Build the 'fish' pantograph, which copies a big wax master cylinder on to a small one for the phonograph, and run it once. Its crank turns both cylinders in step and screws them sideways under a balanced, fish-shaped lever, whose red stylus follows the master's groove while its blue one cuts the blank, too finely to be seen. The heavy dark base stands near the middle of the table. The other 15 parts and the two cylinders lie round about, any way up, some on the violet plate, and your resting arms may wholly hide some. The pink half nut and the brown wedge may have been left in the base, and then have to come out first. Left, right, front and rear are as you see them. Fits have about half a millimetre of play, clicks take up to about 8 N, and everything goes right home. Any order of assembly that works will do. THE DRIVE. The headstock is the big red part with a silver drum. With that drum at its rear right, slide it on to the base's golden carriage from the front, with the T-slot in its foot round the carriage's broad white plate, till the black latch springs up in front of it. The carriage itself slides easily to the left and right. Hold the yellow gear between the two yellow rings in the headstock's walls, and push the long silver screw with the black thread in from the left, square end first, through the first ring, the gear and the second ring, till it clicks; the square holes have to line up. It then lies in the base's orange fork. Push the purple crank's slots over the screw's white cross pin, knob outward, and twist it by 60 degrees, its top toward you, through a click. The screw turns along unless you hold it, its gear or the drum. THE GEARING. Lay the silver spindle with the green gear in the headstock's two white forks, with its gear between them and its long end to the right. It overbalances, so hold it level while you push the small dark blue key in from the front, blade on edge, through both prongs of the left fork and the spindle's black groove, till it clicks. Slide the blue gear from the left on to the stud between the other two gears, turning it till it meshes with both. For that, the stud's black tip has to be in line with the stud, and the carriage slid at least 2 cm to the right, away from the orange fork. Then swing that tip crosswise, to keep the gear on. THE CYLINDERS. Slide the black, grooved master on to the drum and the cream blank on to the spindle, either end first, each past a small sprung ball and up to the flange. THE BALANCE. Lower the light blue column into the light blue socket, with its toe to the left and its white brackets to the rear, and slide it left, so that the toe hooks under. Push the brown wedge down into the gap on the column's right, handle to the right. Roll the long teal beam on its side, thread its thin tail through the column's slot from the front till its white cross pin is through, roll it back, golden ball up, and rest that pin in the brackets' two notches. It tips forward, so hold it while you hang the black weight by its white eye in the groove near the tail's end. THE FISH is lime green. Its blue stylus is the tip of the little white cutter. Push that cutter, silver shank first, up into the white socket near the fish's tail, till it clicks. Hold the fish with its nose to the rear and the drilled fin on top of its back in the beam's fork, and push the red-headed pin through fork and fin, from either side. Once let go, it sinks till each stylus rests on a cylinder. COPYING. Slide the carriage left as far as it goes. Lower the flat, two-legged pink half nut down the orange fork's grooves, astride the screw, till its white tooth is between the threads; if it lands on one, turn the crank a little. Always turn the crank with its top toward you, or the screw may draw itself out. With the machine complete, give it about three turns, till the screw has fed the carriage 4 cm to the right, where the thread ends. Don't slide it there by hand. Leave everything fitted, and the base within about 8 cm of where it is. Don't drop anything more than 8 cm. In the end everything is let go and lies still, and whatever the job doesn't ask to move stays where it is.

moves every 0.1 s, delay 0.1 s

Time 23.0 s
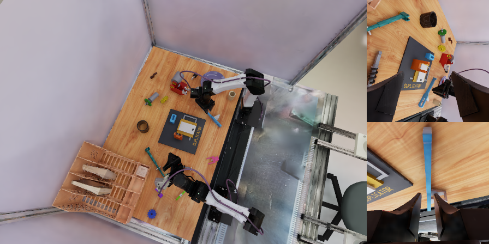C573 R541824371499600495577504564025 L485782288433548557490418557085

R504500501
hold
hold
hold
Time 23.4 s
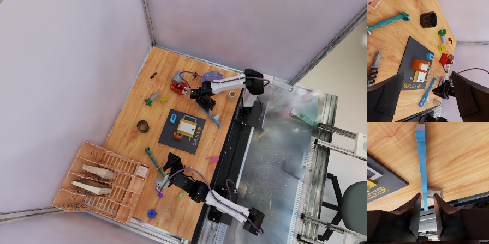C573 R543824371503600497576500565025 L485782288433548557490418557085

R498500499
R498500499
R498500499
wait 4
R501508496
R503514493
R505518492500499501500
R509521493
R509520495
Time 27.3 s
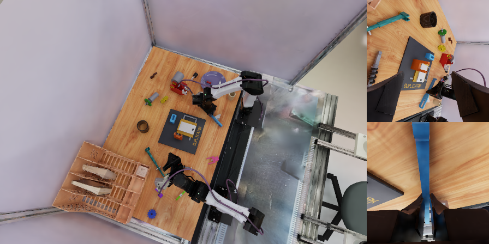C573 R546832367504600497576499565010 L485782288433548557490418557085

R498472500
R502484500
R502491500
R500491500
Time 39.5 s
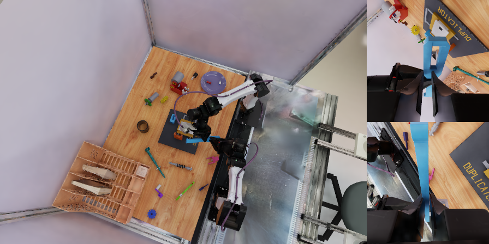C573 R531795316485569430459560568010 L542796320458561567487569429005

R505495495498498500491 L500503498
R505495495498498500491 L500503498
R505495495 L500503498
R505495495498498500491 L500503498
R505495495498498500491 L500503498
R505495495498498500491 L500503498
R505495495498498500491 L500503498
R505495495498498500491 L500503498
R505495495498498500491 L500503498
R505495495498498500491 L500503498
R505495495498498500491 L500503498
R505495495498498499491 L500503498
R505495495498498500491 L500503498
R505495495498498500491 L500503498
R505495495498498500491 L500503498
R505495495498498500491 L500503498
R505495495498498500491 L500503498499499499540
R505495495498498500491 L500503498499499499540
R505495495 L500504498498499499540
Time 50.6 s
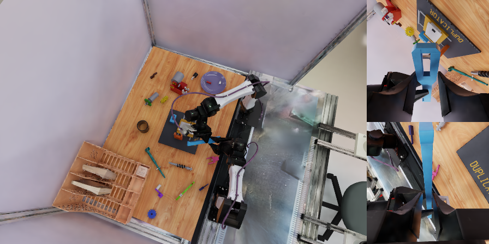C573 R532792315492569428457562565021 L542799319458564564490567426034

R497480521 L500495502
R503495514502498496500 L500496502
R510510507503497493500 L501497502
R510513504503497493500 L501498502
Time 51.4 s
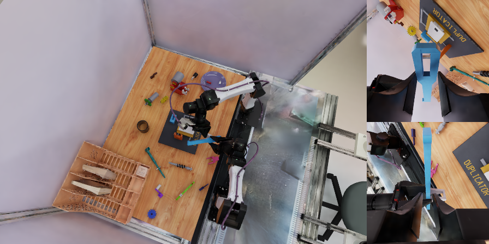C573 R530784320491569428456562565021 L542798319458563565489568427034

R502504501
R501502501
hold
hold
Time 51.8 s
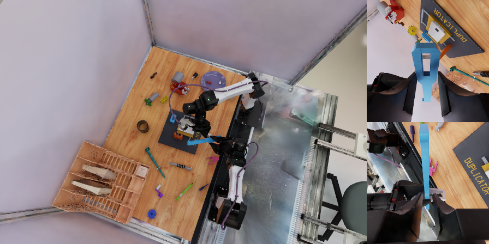C573 R531785320493570428456562565021 L542798319458563565489568428034

R494501512500508499540
R488502524500516498540
R483501534499523497540
R480496538499527499526
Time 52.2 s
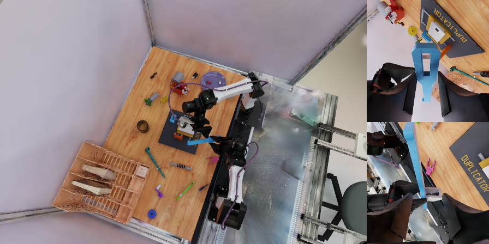C573 R529788324491570429463564568061 L542798319458563565489568428034

R480491537498528501521
R481491536499528502509
R481494538499529502500 L496494506504495497490
R481496539500529501500 L491488512510489494490
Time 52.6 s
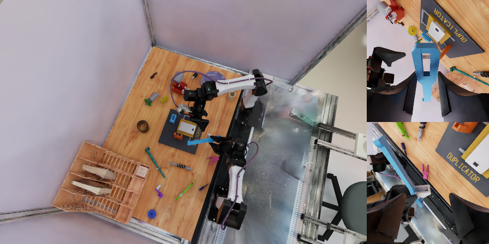C573 R525787335476569432484567573084 L542798319458563566489568428034

R481496540499530501500 L487482519515485491490
R482496541499530502500 L484480521518481489490
R484496541499530502500 L482481520520480489490
R485496541499530502500 L482480519521479489490
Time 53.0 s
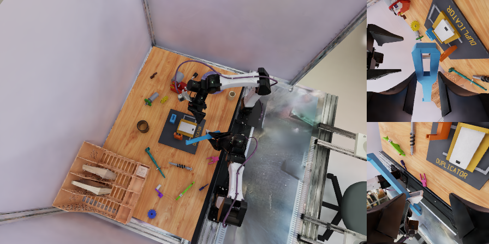C573 R522788347461569439506569573084 L540793325455558568502577436034

R485495542499530503500 L481481519521479488490
R486496543498530503500 L480480519522479488490
R488496543498530503500 L480480519523479488490
R489495544498530503500 L479481518523479488490
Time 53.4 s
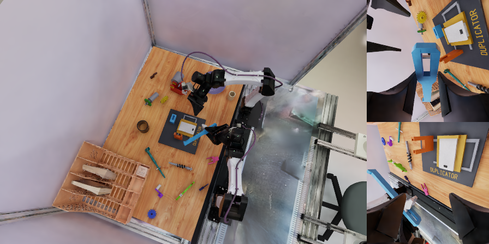C573 R520788359447568449526571566084 L535787331449551569520586452034

R491495544498530504500 L480481517523480488490
R492495544498530504500 L479481517524480488490
R494496545497530505500 L478481517524480489490
R495495545497530505500 L478482517525480489490
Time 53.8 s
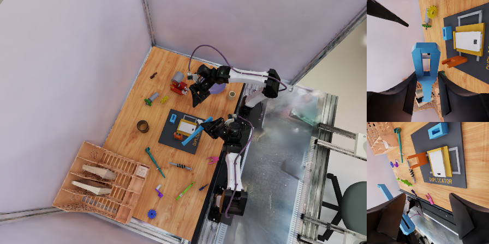C573 R520789370435566462543573553084 L529781336442543569536590475034

R496495545497530505500 L478482517525481489490
R497494545498530505500 L478483516526481489490
R498494542498527506500 L478482515526482489490
R499494539498526506500 L477482515527482489490
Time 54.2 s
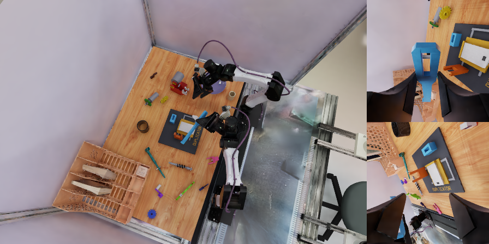C573 R521790382427564476554576536084 L523776342434534567546589500034

R499495535499523506500 L477483514527483489490
R498494531500520506500 L476483514527483489490
R496493523501515505500 L476485514527484489490
R495493517503510504500 L476487515528484490490
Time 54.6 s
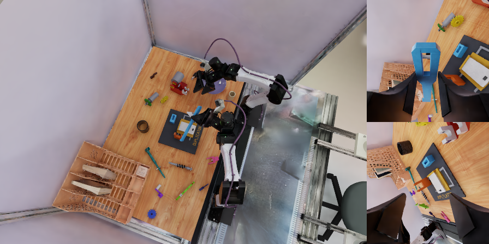C573 R523790390422562487558578522084 L516771346427526563551581527034

R495493512503507504500 L476491515528485490490
R495494510504506503500 L476494515529485491490
R495494510504506503500 L475497516529486491490
R496494510504505503500 L475498517530486491490
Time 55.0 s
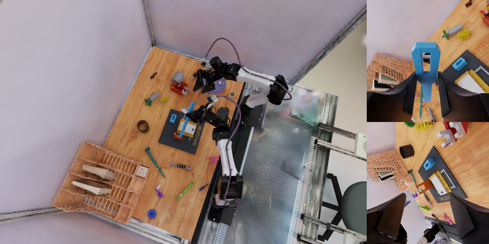C573 R522790391421561490559579519084 L509769350420518557552568551034

R496495508504504503500 L474501519530486491490
R497496506503503502500 L475503520531486491490
R498499504 L474508520531486492490
L474512519531487492490
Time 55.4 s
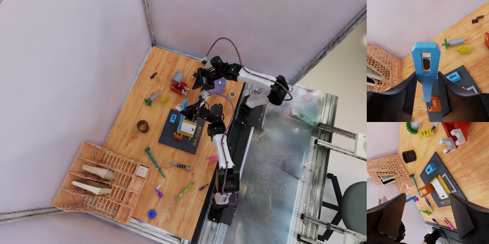C573 R521788393420559495557580520084 L501770355414511550548550572034

L474515517531488493490
R501501498 L476514514529489494490
R501501498 L481509511526491496490
R501501498 L485505509523493497490
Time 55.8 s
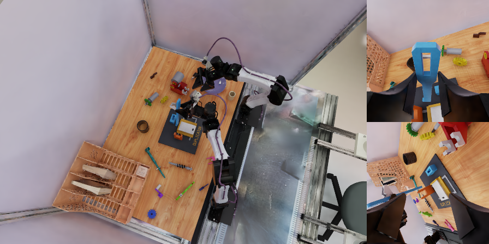C573 R521788394419559496557579520084 L494777360409506541541530586034

L487503508521494497490
L488503507518495498490
L489504506516495498490
L490505505513496498490
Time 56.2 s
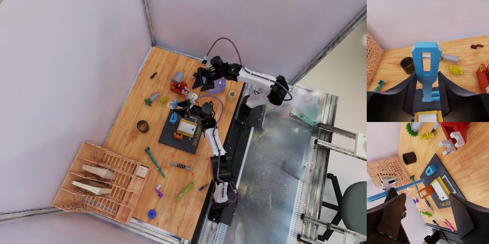C573 R521788394419559496557579520084 L490778362407501536536515592034

L491506505512497498490
L491506505511497498490
L491506505511497498490
L493505504509498499490
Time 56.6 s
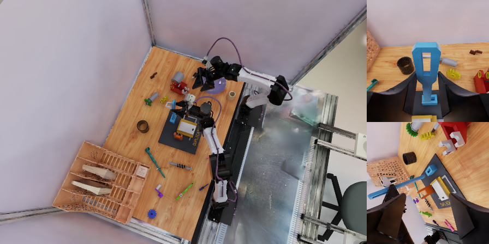C573 R521788394419559496557579520084 L488780362406499533533507594034

L496504504506499499490
L498503503505500499490
L498503503504500499490
L498503503503500499490
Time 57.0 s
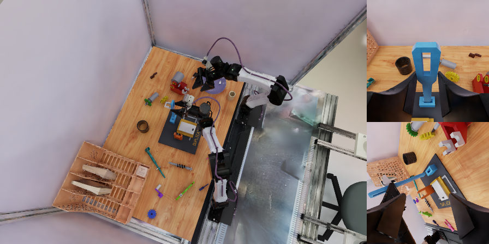C573 R521788394419559496557579520084 L487780362405498532532503595034

L498504503
L499504503
L499503502
hold
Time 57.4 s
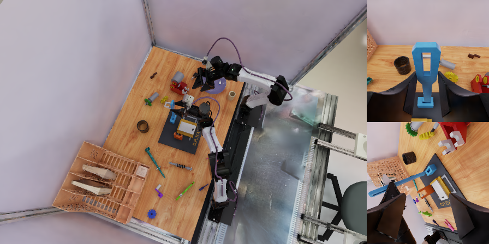C573 R521788394420559496558579519084 L486781363405498531531501595034

hold
hold
hold
hold
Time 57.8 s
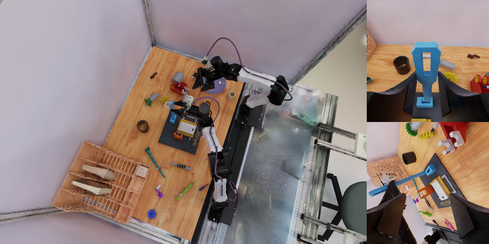C573 R521788393420559496558579519084 L486781363405498531531500595034

hold
L499503499
L499507499
L499507499
L499511499
L499514499
L499516499
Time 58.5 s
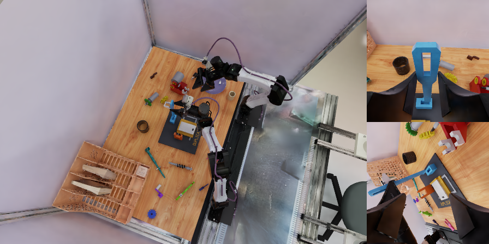C573 R521788393420559496558579519084 L486781363405498531531498595034

L499516499
L500516498
L501516498
L501517498
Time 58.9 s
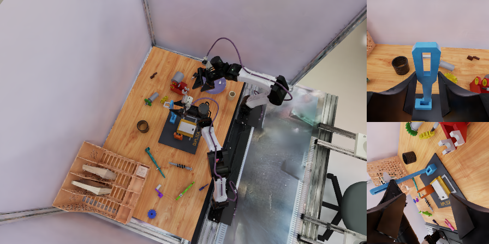C573 R521788393420559496558579519084 L485782364405497530530498595034

L501517497497500500490
L501517497496500500490
L501516497496500500490
L502516496495500500490
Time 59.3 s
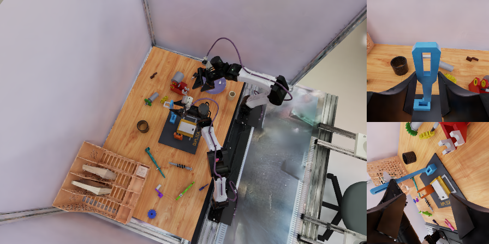C573 R521788393420559496558579519084 L485782364405496530530496595034

L502515496495500499490
L502516496495500499490
L502514496495501499490
L501511498496501500490
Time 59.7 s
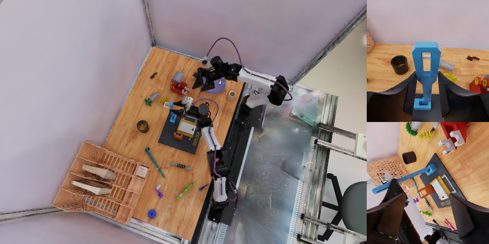C573 R521788393420559496558579519084 L485784363405497530530497595034

L501506499
hold
hold
hold
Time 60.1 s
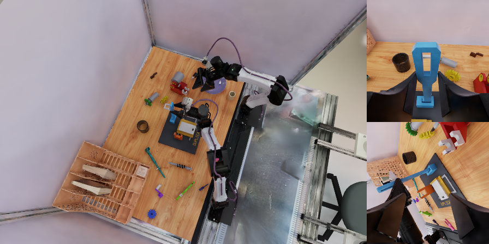C573 R521788393420559496558579519084 L485786363405498530530499595034

L501498501
L501499501
hold
hold
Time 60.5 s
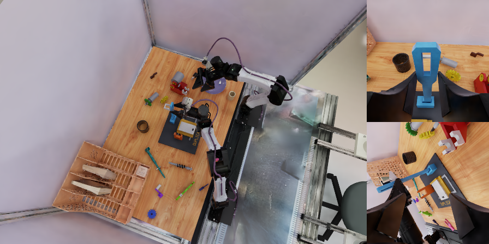C573 R521788393420559496558579519084 L485786363405498530530500595034

L500498501
L500498501
hold
hold
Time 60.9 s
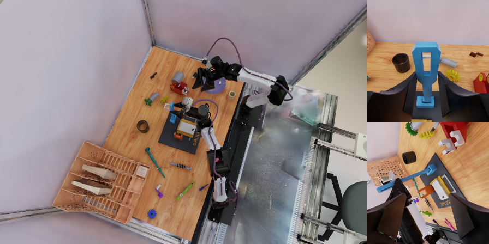C573 R521788393420559496558579519084 L485786363405498531531500595034

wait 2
L500500500
L500502500
L500503500500499500490
L500505500
L500506500
L499508500
L499510500
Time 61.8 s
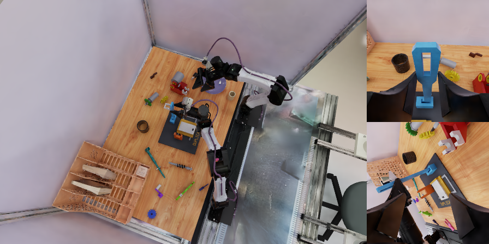C573 R521788393420559496558579519084 L485786363405497531531499595034

L499512500
L500512499
L500512499
L500512499
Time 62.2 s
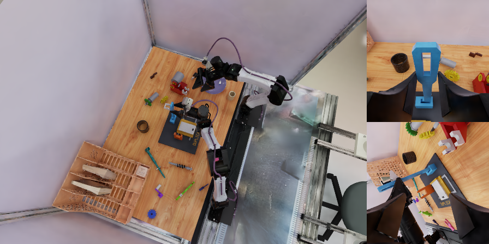C573 R521788393420559496558579519084 L485787363405497531531499595034

L499514499
L499514499
L499514499497499499490
L499514499497499499490
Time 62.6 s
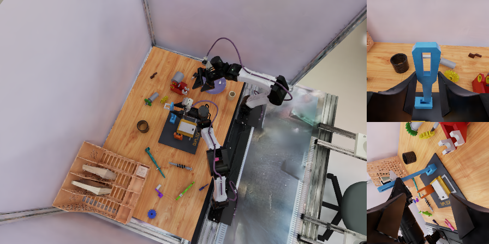C573 R521788393420559496558579519084 L485787363405496531531498595034

L500514499497499499490
L500514499497499499490
L500514499497499499490
L499514499497499499490
L499514499497499499490
L500514498496499499490
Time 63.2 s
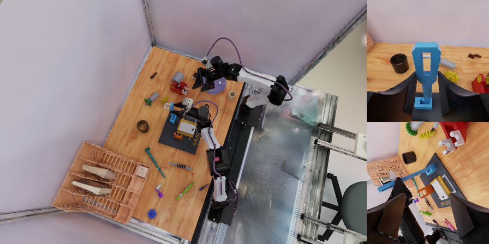C573 R521788393420559496558579519084 L485787363405495531531497595034

L500513499496499498490
L500513499496499498490
L500513499496499498490
L500513499496500498490
L500513499496500498490
L500512499496500498490
L501512500496500498490
L501512500496500498490
L501512500496500499490
L500512499496500499490
L500512499496500498490
L500512499496500498490
L501512499496500498490
L501512499496500498490
L500511500496500499490
L500507499497500499490
L500503500498500499490
L500499500499500500490
L500495500
L501493500497500499490
L502492500494500499490
L502493500495500499490
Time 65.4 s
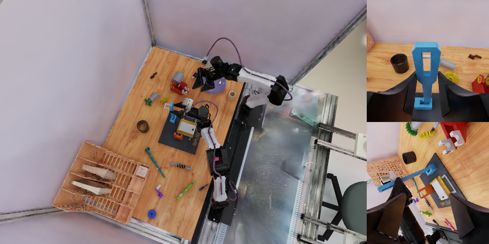C573 R521788393420559496558579519084 L485787363405495530530497595034

L501494499495500499490
L500495499496500499490
L500497498496500499490
L500497498496500499490
L501497498496500500490
L501497499496500500490
L501497499496500500490
L500497498496500499490
L500497498496500499490
L501497498496500500490
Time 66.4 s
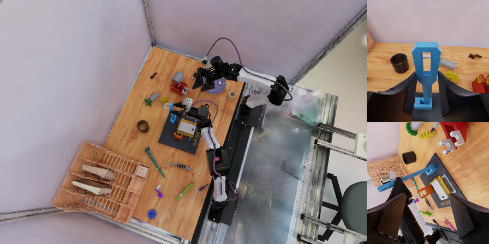C573 R521788393420559496558579519084 L485787363405496530530497595034

L501497498496500500490
L500497498497499500490
L500497498497499500490
L500497498
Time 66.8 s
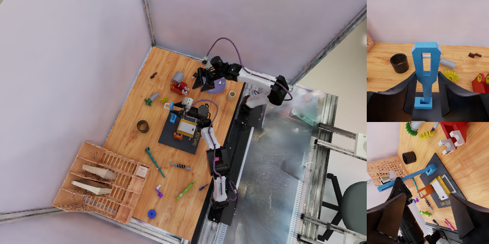C573 R521788393420559496558579519084 L485787364405497531531498595034

L500497498
L500497498
L500497498
L500497498
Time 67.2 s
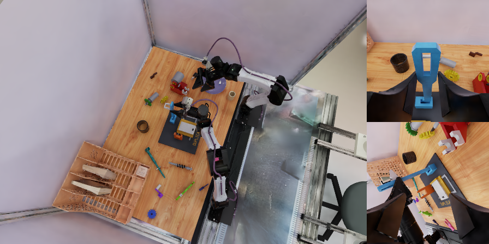C573 R521788393420559496558579519084 L485787364405497531531500595034

L500495499
L500494500500500500490
L500493498500499499490
L501491496500499499490
L501492497
